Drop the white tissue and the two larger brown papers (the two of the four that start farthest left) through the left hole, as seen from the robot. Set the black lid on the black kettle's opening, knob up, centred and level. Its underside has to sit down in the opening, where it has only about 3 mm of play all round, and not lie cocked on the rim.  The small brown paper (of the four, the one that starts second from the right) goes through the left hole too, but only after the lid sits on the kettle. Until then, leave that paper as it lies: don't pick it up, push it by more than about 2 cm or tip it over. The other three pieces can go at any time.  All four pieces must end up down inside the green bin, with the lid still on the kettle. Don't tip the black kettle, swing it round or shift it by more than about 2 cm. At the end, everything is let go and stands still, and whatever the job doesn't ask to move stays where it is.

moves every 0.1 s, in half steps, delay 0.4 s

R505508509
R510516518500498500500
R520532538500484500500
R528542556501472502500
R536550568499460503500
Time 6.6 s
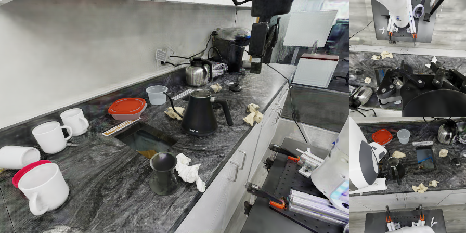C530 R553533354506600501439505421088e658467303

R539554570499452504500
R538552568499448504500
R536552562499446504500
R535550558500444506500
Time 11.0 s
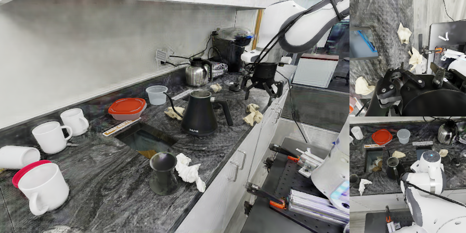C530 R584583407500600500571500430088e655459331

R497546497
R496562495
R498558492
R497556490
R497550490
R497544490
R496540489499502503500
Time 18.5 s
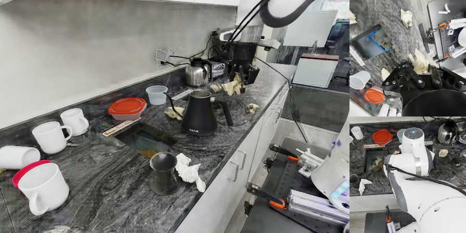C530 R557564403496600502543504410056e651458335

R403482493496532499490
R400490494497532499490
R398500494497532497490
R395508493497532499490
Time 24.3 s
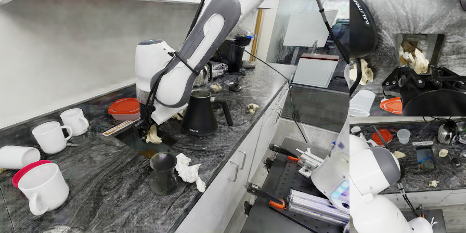C530 R473601381487599511435500424055e572470342

R510500497
R508500498
R506500498
hold
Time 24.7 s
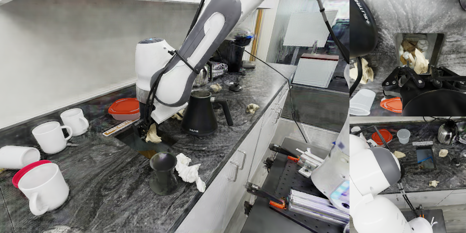C530 R473601381487598511435500424055e572469342

hold
hold
hold
hold
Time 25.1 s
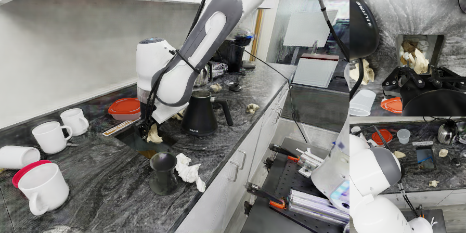C530 R474601380487599511435500424055e572469342

R498500501500500500532
R498500501500500500532
R498498501500500500532
R498496501500500500525
R499486498500500500512
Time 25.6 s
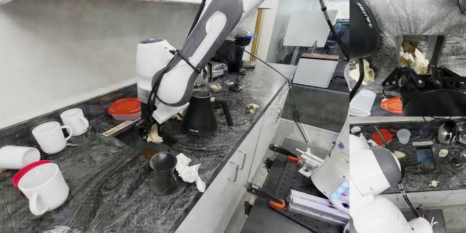C530 R474601380487599511435500424055e573469342

R501474497
R517460480499502504500
R532448463499504509500
R551450442495508512500
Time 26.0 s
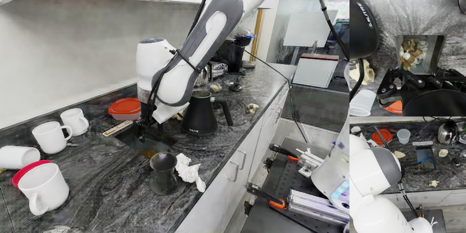C530 R474601380487599511435500424088e573469342

R563454428495512516500
R566460423494516521500
R569468420495516523500
R568472422495518523500
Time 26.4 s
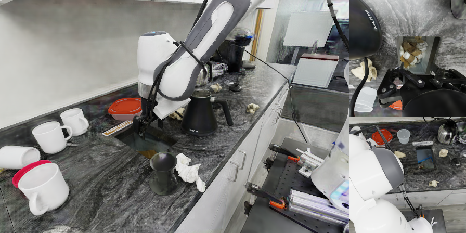C530 R476596378486598510435499424087e577466342

R568472422495518523500
R566472423495518523500
R564472423495516523500
R564472423493514519500
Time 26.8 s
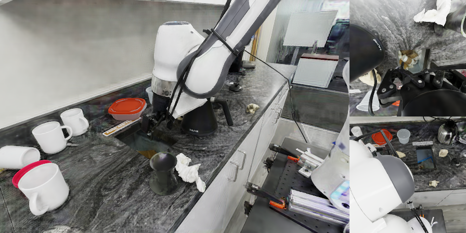C530 R485590368479597509432492427087e589459339

R563472421494510514500
R561470422495508510500
R560468423496508508500
R556468426496508508500
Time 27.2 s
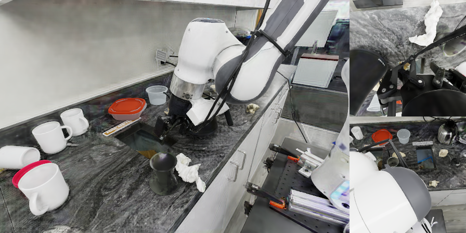C530 R495588357472596509429485431087e601455337

R553470435498506507500
R544474453499506504500
R537476463499508504500
R529478472499508504500
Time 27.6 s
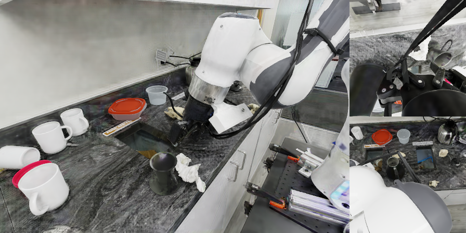C530 R505586346469595508429482432087e612453336

R524480476499508504500
R519482479499508503500
R515482481499508503500
R509482482499508503500
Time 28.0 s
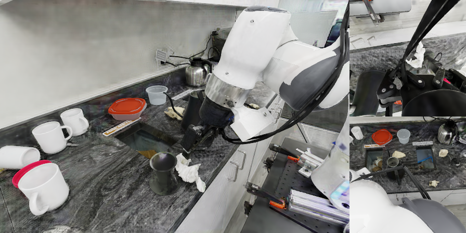C530 R512584337468595507429482432087e621452334

R506482486497506505500
R502488487497506505500
R500496485497506505500
R497500484497506505500
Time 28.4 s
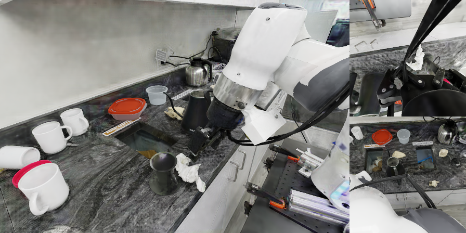C530 R516583334469595508429482432087e626452333

R493498485497506505500
R491494490497506505500
R487492493497508505500
R486490496498508507500
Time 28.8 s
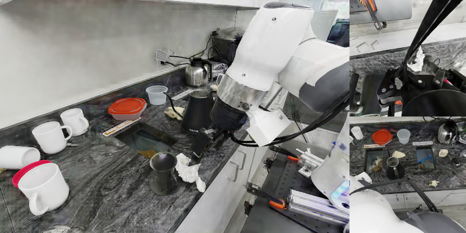C530 R517583333469595508429483432087e628452333

R486490496498506507500
R486490496497506505500
R486492496497504505500
R489492497497504505500
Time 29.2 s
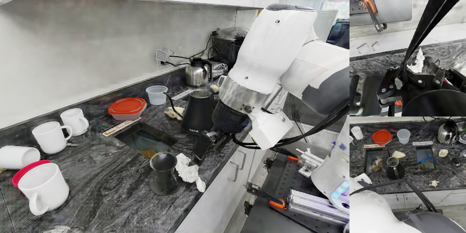C530 R518584332469595508429483432087e628452332

R491494499
R496496499
hold
hold
